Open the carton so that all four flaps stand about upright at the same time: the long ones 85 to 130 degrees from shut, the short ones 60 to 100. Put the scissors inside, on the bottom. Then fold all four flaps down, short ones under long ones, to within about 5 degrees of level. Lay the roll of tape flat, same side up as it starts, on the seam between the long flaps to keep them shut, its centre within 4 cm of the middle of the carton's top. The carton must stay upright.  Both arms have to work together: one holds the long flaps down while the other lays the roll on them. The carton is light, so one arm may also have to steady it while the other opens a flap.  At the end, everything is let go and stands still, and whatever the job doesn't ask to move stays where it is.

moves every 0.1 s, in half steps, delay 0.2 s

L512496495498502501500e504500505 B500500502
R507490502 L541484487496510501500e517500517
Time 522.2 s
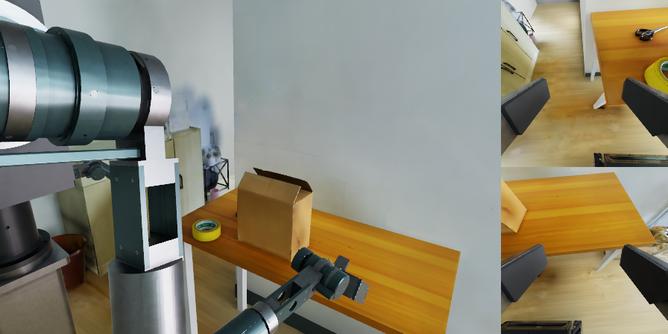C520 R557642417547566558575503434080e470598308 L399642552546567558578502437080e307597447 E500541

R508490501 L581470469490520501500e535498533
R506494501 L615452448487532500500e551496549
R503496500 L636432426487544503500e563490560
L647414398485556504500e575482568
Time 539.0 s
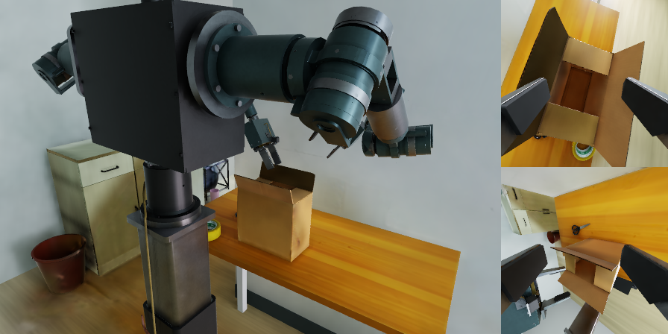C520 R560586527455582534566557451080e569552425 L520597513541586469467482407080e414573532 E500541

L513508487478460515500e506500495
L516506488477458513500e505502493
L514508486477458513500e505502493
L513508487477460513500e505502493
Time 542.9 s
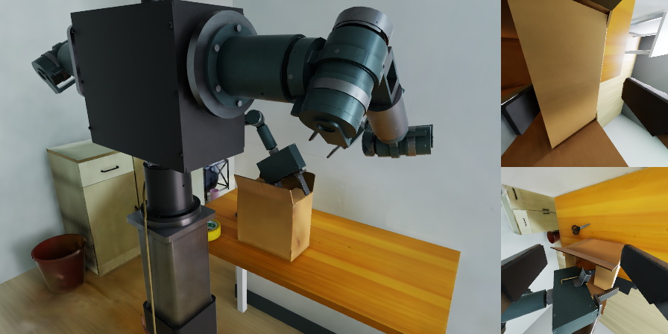C520 R560586527455582534566557451080e569552425 L538619497545582465566443451080e422575522 E500541

L517444489
L525448483
L523466484
L520480487e519478508
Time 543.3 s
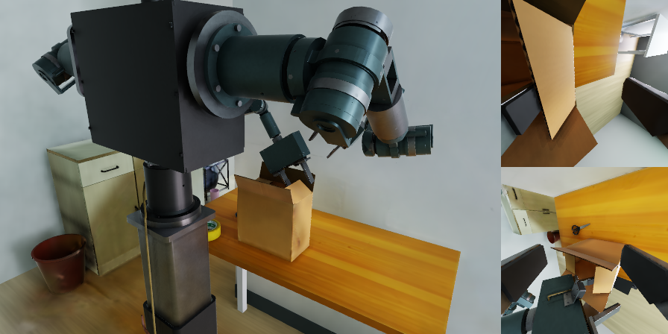C520 R560586527455582534566557451080e569552425 L541607495545582465565443450080e426571523 E500541

L519484485e517478509
L514490492
L515496490
L519496485
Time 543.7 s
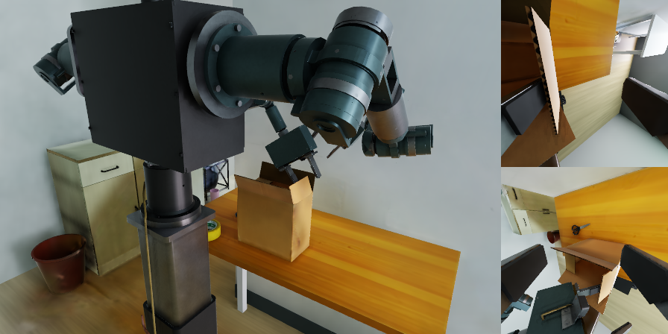C520 R560586527455582534566557451080e569552425 L545603492545582465565443450080e431567523 E500541

L497476500
L475458517
L468446528
L464440532e480484542
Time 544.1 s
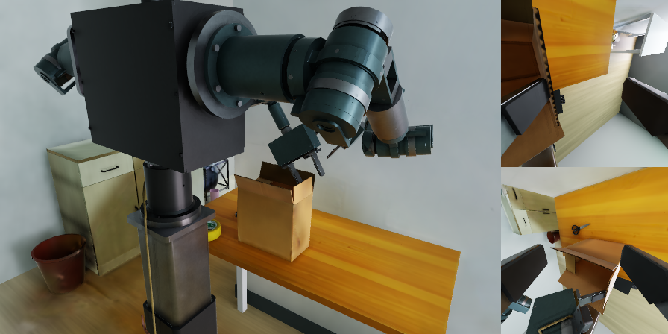C520 R560586527455582534566557451080e569552424 L547600489545582464565443450080e433565523 E500541

L464438532e479480545
L462438533
L479466519
L498492507
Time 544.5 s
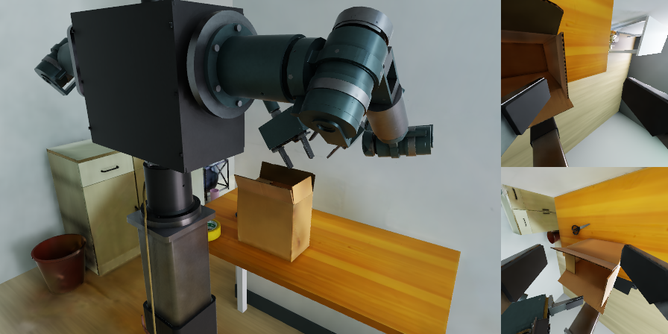C520 R560586527455582534566557451080e569552424 L538586496545582464565443450080e429562531 E500541

hold
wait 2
L499504511504502502500e500496503
L497516541512506506500e503484510
L492528580523510510500e508470519
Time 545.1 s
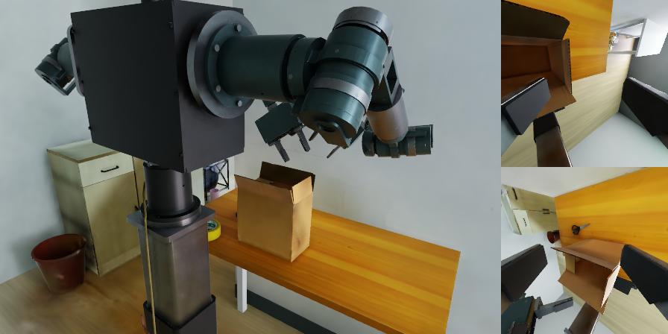C520 R560586527455582534566557451080e569552425 L536583499545582465565443450080e427561533 E500541

L484534618531514516500e510458525
L473528642535518521500e512446531
L462518658534520524500e512436534
L451506660531520526500e511434532
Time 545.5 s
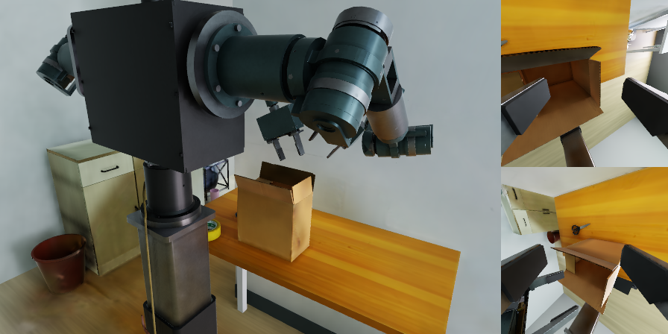C520 R560586527455582534566557451080e569552425 L533590518533592477564460434080e430554537 E500541

L440494653525518528500e510434528
L437482635520516528500e507436525
L441478611513514523500e505446519
L451476583508510517500e503458513
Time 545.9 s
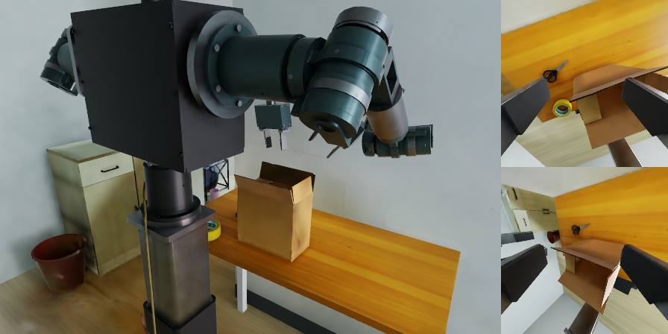C520 R560586527455582534566557451080e569552425 L522592551511599494557489419080e432541543 E500541

L472484545503506510500e502474509
L489494519e502488503
L498498504
hold
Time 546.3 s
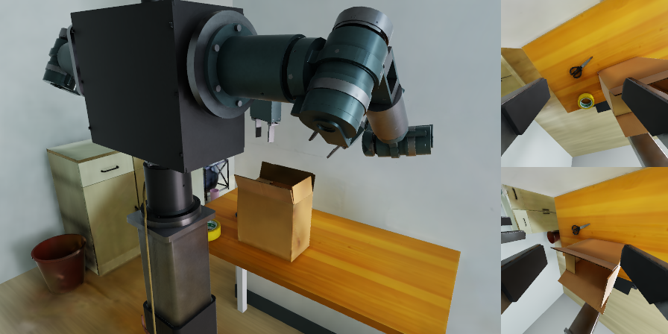C520 R560586527455582534566557451080e569552424 L513588566500600499553500415080e432533546 E500541

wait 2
R484506500499502498500e496508498
R437520502498504497500e486526488
R378534498499504496500e474546480
R327542482e468558472
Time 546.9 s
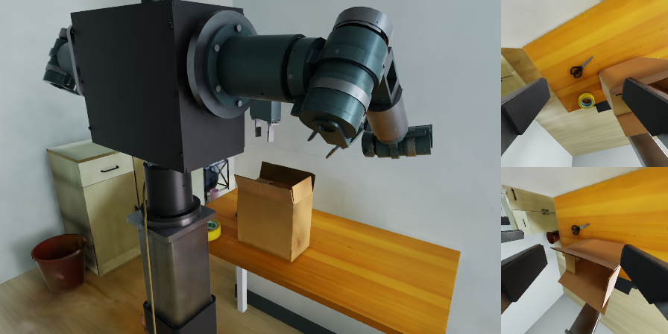C520 R557587527456583534566556449080e568554424 L513588566500600499552500415080e432533546 E500541

R302540464500496500500e465556469
R313530452501494504500e469548474
R378516462501494504500e481530482
R451510480e492512493
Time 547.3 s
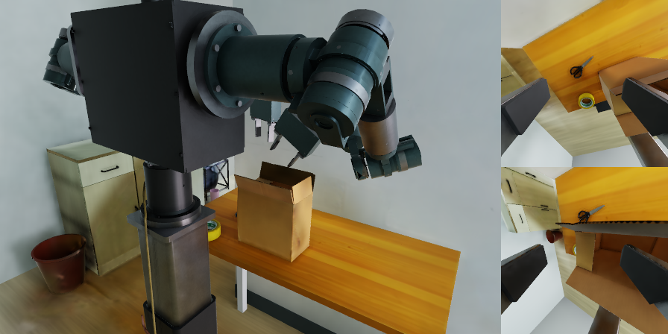C520 R520594523457583535566555449080e562564419 L513588566500600499552500415080e432533546 E500541

R492502496
hold
hold
hold
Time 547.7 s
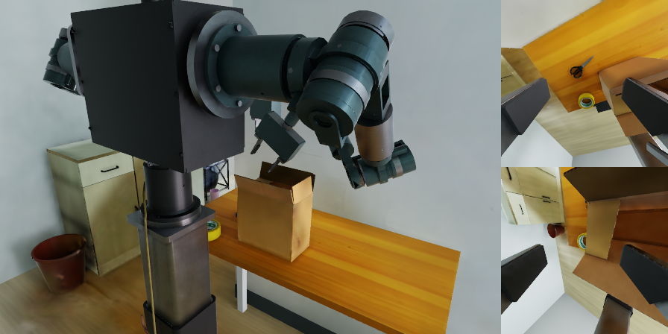C520 R508596519454582534566557451080e559567417 L513588566500600499552500415080e432533546 E500541

R500512500
R500524503
R500528503500502500500
R498530501
R498528501
R498528501
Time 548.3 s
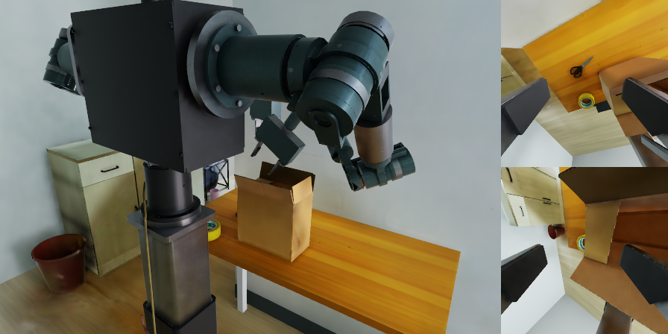C520 R508599520454582535566557451080e559568416 L513588566500600499552500415080e432533546 E500541

R498528501498502501500
R498522501
R495520504
R491522507e501498502
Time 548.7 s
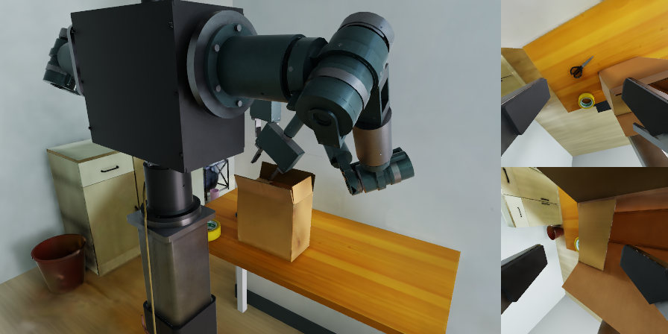C520 R509604520455582535565557450080e558570415 L513588566500600499552500415080e432533546 E500541

R488524507e500496503
R489524509
R488524507
R489522506
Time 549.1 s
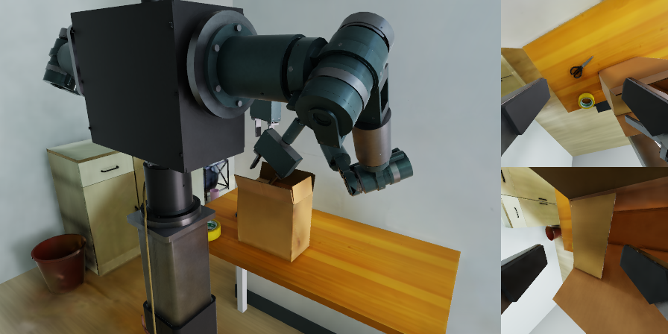C520 R507611521455582535565557449080e557570415 L513588566500600499552500415080e432533546 E500541

R491522507
R488522507
R486524508
R488524507
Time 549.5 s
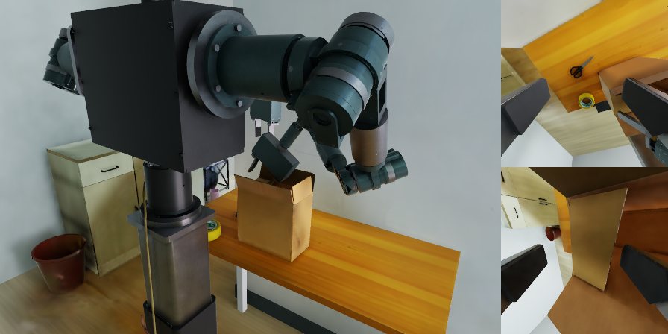C520 R505615523455582535565557449080e555570416 L513588566500600499552500415080e432533546 E500541

R488522507e501494507
R489516506e505492506
R494492505
R491470507
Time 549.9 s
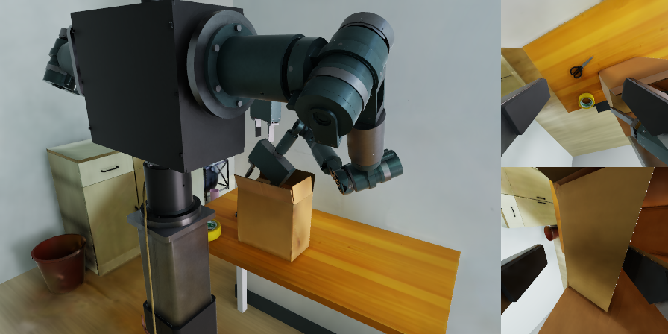C520 R502621525455582534565557449080e553570417 L513588566500600499552500415080e432533546 E500541

R491454507
R492444506
R486444514
R477448519
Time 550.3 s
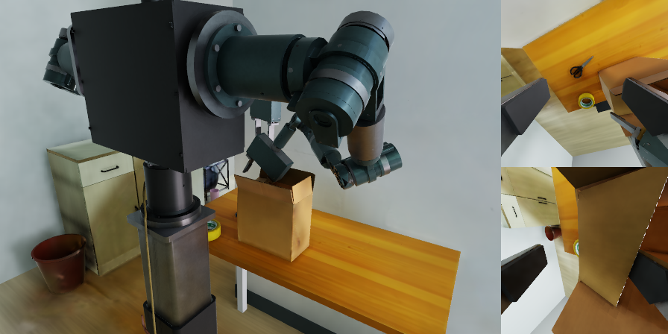C520 R501614526455583534565556449080e553567419 L513588566500600499552500415080e432533546 E500541

R477466516e500472523
R480480516e503474520
R484486515
R488490510
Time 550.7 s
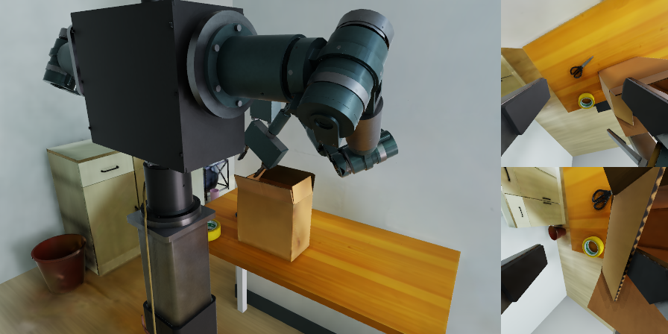C520 R496605529455582535565557449080e553562424 L513588566500600499552500415080e432533546 E500541

R482494512
R480496516
R502478499
R525458480e545488492
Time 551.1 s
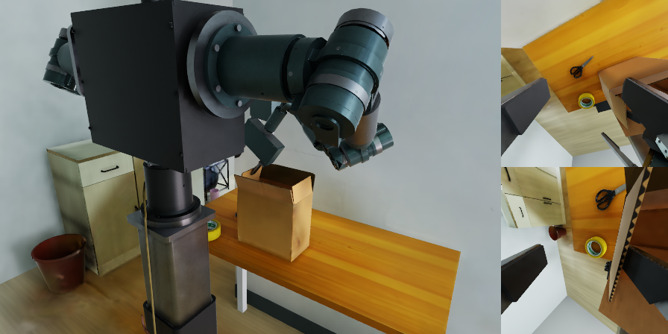C520 R493603532455582534565557449080e552559426 L513588566500600499552500415080e432533546 E500541

R538448474500500500470e557486488
R542442472502500499470
R542438472502500499490
R542440472
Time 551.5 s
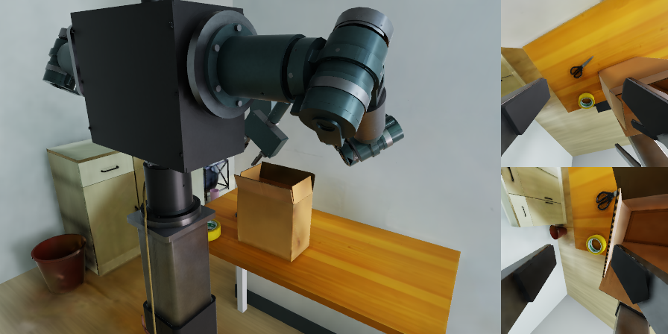C520 R497594528454582534565557450057e558556426 L513588567500600499553500415080e432533546 E500541

R524466486
R507492499
hold
hold
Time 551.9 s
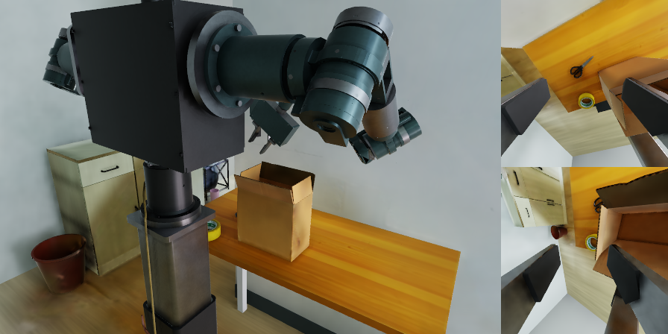C520 R504584524455582535565557450051e565555424 L513588567500600499553500415080e432533546 E500541

hold
R502500499e502500499
R507502497503494498500e506502495
R515506493506488495500e511502491
R524508491509486493500e518502488
R531512488511480488500e525504483
R538514483513476487500e528502480
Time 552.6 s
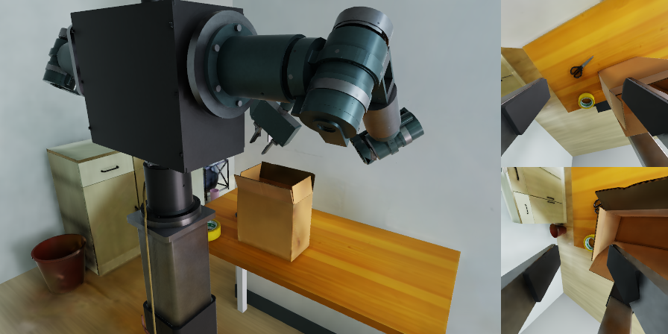C520 R506584523455582535570557456051e566555423 L513588567500600499553500415080e432533546 E500541

R543516481514472486500e534504475
R547518478516470485500e534504473
R548518474518468483500e538504467
R552518472518464481500e538502467
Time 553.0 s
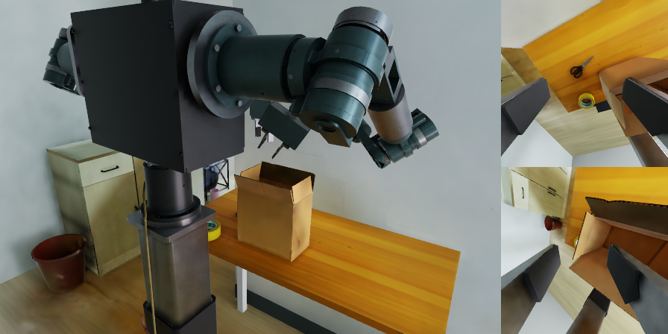C520 R514587520456583535582553477051e572556419 L513588567500600499553500415080e432533546 E500541

R552520469518462481500e539500466
R552520466518462481500e541500462
R554520465518462481500e542498459
R553518460519460482500e540498458
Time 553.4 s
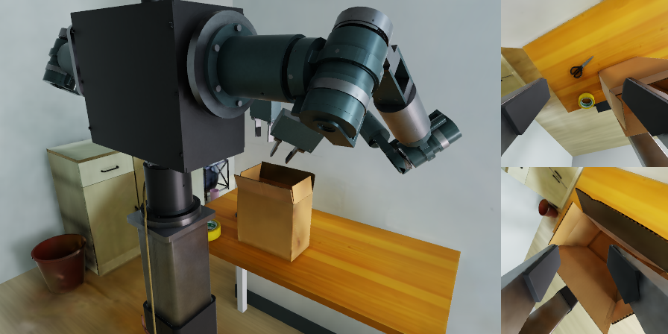C520 R524591514458584534591541509051e580556411 L513588567500600499553500415080e432533546 E500541

R552518459518460481500e538498457
R547518460516462482500e534496460
R543516461515462483500e533494458
R540514460513464484500e530492461
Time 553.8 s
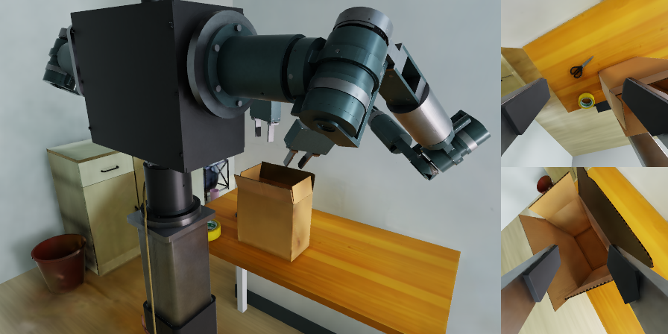C520 R535595505459585533587525543051e589555403 L513588567500600499553500415080e432533546 E500541

R537512463514468486500e528494462
R534510465513472487500e524494463
R528510468508474488500e520494471
R523508474508476491500e517494476
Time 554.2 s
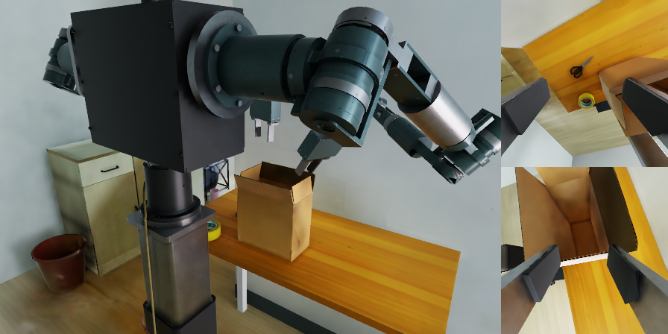C520 R543598497460586532574510567051e595554395 L513588567500600499553500415080e432533546 E500541

R519506479508482494500e514494479
R515504483503488495500e509496485
R508502491502494496500e505498493
Re502500496
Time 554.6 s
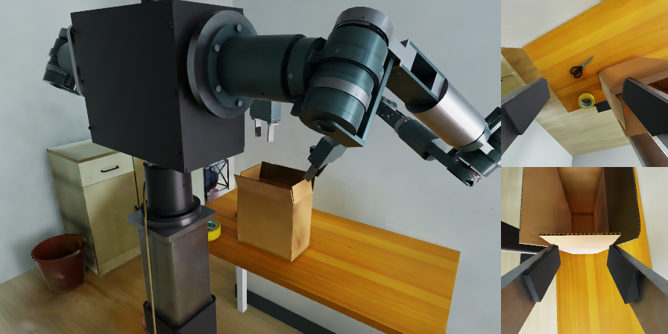C520 R547599492461587531563501577051e598553390 L513588567500600499553500415080e432533546 E500541

hold
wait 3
L498532504e494518499
L485620517499496498500e478560495
L461720521e455608485
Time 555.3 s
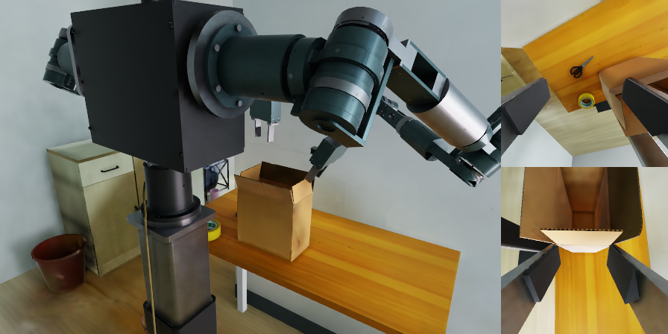C520 R548599491461587530561500579051e599553389 L513589567500600499552500415080e431535546 E500541

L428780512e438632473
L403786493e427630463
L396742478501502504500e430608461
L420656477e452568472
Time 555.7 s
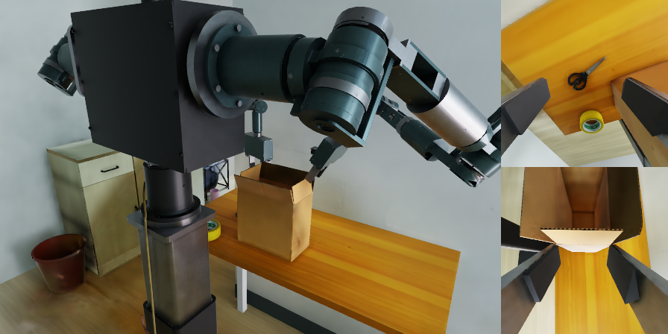C520 R548599491461587530561500579051e599553388 L504635570502600499554498416080e423554542 E500541

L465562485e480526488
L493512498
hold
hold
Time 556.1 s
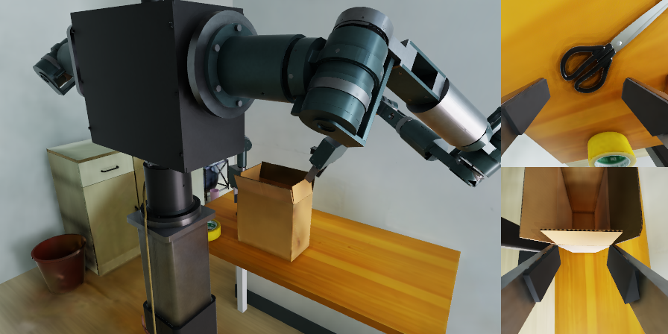C520 R548599491461587530561500579051e599553389 L490663567499600500553500415080e414567538 E500541

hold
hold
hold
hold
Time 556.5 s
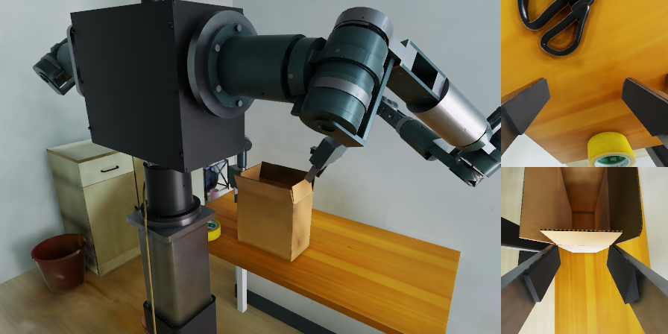C520 R548599491461587530561500579051e599553389 L490663567500600500553500415080e414567537 E500541

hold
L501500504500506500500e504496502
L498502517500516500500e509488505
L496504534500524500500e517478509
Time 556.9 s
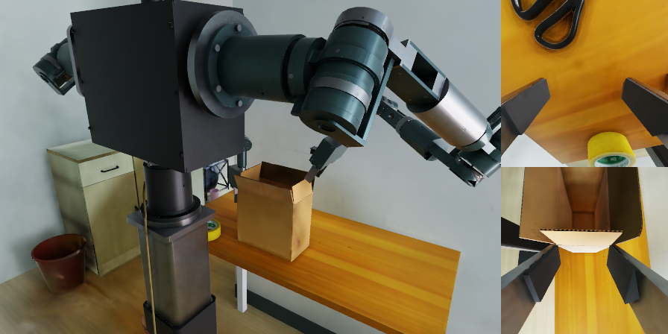C520 R548599491461587530561500579051e599553389 L490663567500600500553500415080e414567537 E500541

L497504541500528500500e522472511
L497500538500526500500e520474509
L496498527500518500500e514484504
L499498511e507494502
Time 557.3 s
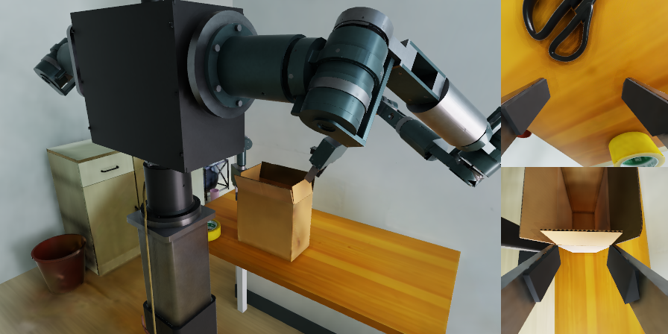C520 R548599491461587530561500579051e599553389 L489664574500600500536500407080e416563539 E500541

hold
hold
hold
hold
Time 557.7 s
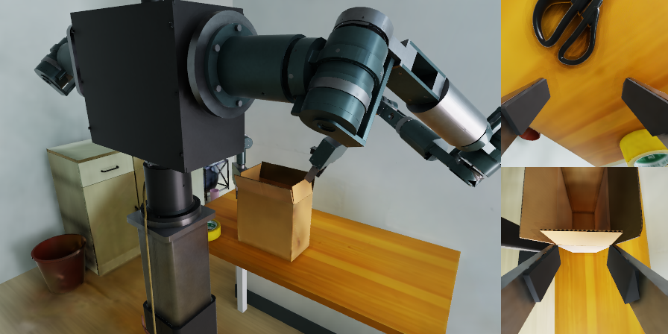C520 R548599491461587530561500579051e599553389 L489664577500600500530500405080e418562540 E500541

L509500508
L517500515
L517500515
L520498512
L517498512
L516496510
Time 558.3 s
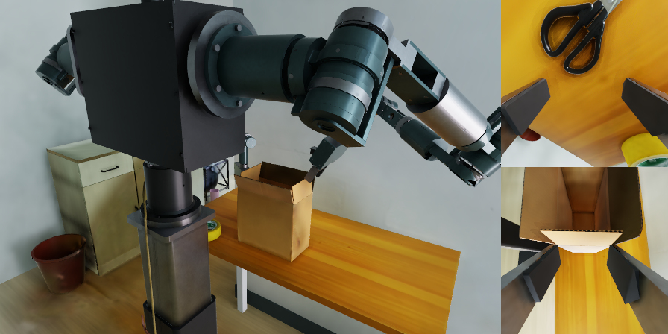C520 R548599491461587530561500579051e599553389 L492664580500600500530500405080e426556538 E500541

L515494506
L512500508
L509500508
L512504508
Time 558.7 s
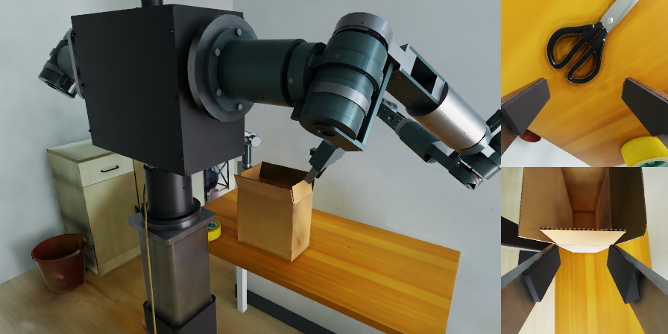C520 R547600491461587530561500579051e599555389 L495663582500600500530500405080e435550536 E500541

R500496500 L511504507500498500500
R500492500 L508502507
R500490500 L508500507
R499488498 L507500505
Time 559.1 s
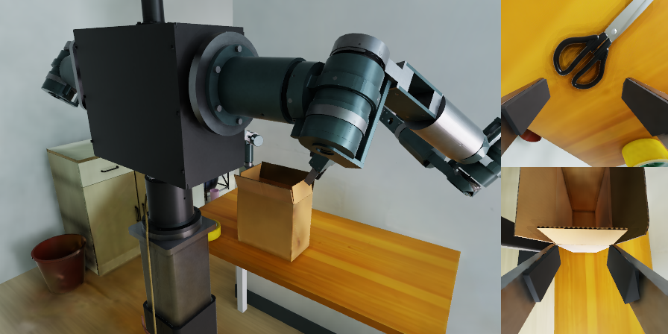C520 R548601491461587530561500579051e599558390 L497663583500600500530500405080e437552536 E500541

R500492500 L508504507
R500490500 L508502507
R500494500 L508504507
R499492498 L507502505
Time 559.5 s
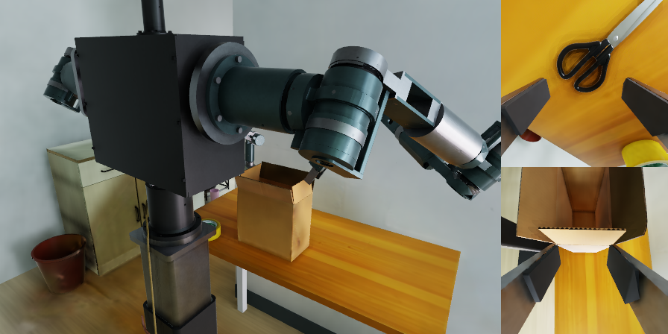C520 R548601491461587530561500579051e600561391 L498663585500600500531500405080e438554537 E500541

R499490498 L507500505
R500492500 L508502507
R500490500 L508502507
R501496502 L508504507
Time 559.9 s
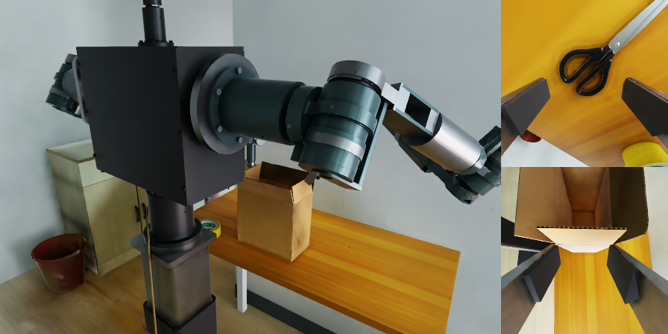C520 R548601491461587530561500579051e601563392 L500663586500600500531500405080e438556537 E500541

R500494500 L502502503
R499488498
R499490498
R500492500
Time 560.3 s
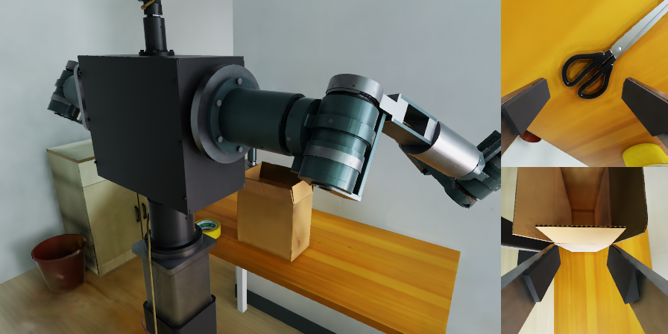C520 R548602491461587530561500579051e601565392 L501664587500600500531500405080e439558537 E500541

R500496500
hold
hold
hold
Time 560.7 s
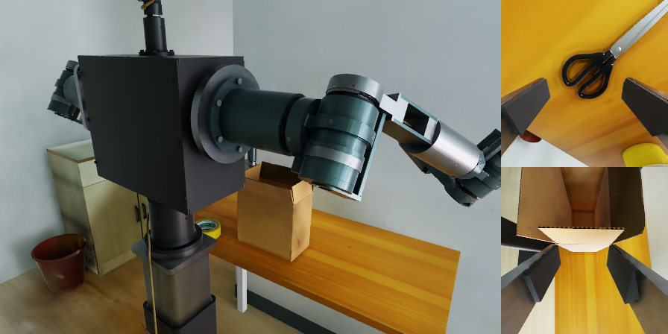C520 R548600491461587530561500579051e601565393 L501664587500600500531500405080e439558537 E500541

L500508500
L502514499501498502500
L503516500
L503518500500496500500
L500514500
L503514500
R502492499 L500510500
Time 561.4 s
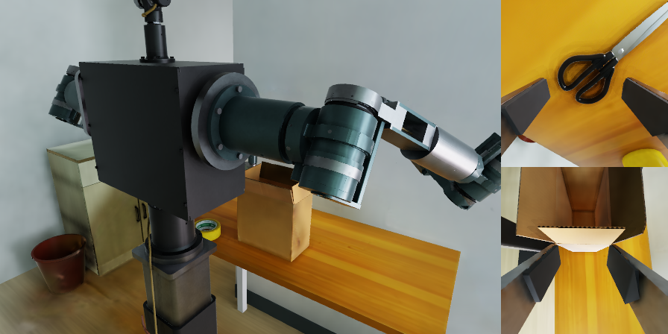C520 R548601491461587530561500579051e602567394 L501667586500600500533500406080e439561537 E500541

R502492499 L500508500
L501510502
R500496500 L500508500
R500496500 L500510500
